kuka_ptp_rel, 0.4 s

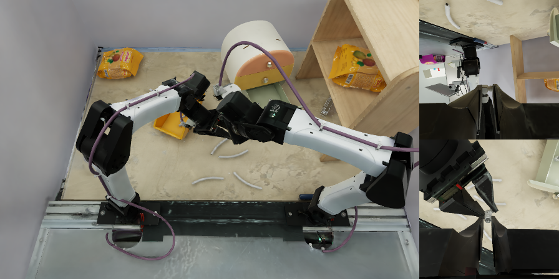R joints 61 82 74 -48 22 23, 210 -34 192, 56 26 -79, 49 -87 6, 12. L joints -34 101 72 -45 45 -104, 222 -24 156, -24 -69 -69, 90 -42 10, 18. Camera -168 31 879, 46 1 -89, 1 -100 -1

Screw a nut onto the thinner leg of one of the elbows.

R: PTP_REL {A1 0.71, A2 9.96, A3 12.54, A4 -19.47, A5 5.48, A6 38.43}
R: GRIP(0.0)
L: PTP_REL {A1 0.35, A2 0.15, A3 0.31, A4 -0.52, A5 0.12, A6 0.60}
L: GRIP(0.0)
